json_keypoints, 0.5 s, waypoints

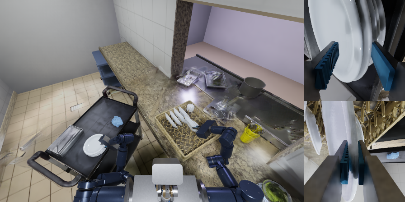R 492 -278 266, 54 49 -68, -70 71 -4, 8. L 401 500 127, 17 67 -72, -24 -68 -69, 37. Camera -94 40 1181, 70 3 -71, 1 -100 -3
{"right": {"points": [426.9, -337.2, 348.1, 501.4, -288.3, 266.6, 482.1, -268.6, 265.5]}, "left": {"points": [380.6, 419.5, 213.2, 394.5, 480.6, 107.0, 408.3, 519.3, 146.3]}}

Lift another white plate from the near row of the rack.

{"right": {"points": [426.6, -337.3, 347.8, 498.6, -285.6, 266.2, 484.6, -271.3, 265.4]}, "left": {"points": [382.7, 423.7, 209.6, 396.5, 485.1, 103.7, 410.1, 523.1, 142.2]}}
